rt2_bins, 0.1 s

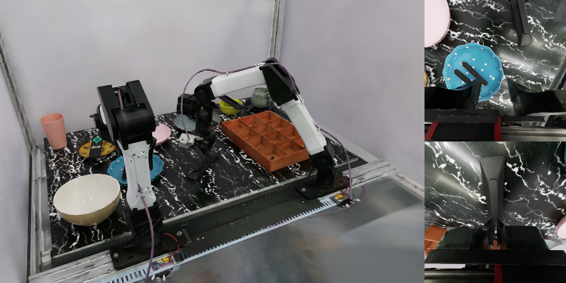R 304 -2 54, -9 16 -98, 81 59 2, 3. L 297 226 82, 25 -66 -71, -93 -37 2, 61. Camera -633 421 705, 78 -37 -51, -44 -90 0

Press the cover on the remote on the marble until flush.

0 128 128 125 129 128 129 243 128 128 128 128 128 128 68
